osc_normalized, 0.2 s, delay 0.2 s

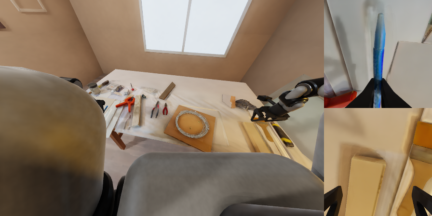R 386 -512 77, 16 0 -99, 0 -100 0, 77. L 452 445 62, 25 -1 -97, 4 100 1, 7. Base. Camera 64 60 502, 70 0 -72, 1 -100 1

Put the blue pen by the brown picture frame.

[0.000, 0.000, 0.000, 0.000, 0.000, 0.000, -0.70, 0.008, -0.002, 0.011, -0.004, -0.006, 0.001, 1.00, 0.000, 0.000, 0.000]
